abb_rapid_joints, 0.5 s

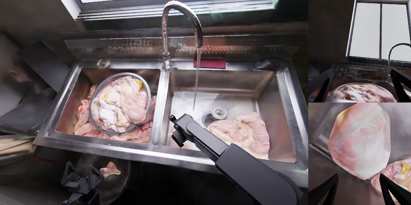R joints -97 27 113 -79 -103 -4 80, 498 -152 -110, -12 -9 -99, 71 -70 -2, 70. L joints -10 -2 2 142 6 6 0, 300 235 85, 74 10 67, 4 -99 10, 99. Camera 322 -139 630, 43 21 -88, 15 -97 -16
T_ROB_R: MoveAbsJ [-97.1,26.9,113.0,-79.4,-103.0,-3.6,80.3], vmax, fine, tool0;
T_ROB_R: g_MoveTo 70.4;
T_ROB_L: MoveAbsJ [-9.6,-2.3,2.4,141.9,6.2,6.1,-0.1], vmax, fine, tool0;
T_ROB_L: g_MoveTo 99.2;

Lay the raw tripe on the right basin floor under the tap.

T_ROB_R: MoveAbsJ [-97.7,25.1,117.4,-77.9,-103.3,-1.3,78.2], vmax, fine, tool0;
T_ROB_R: g_MoveTo 70.5;
T_ROB_L: g_MoveTo 99.9;
